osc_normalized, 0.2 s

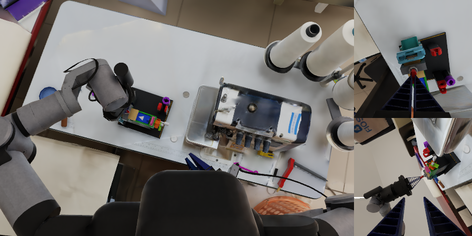R 196 -42 185, 80 58 -12, -34 28 -90, 37. L 359 173 151, 1 2 -100, 81 -58 0, 5. Camera 145 -1 1159, 18 0 -98, 0 -100 0

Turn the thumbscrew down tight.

[0.000, 0.000, 0.000, 0.000, 0.000, 0.000, 0.27, 0.001, 0.000, 0.000, -0.011, 0.015, -0.511, 1.00]
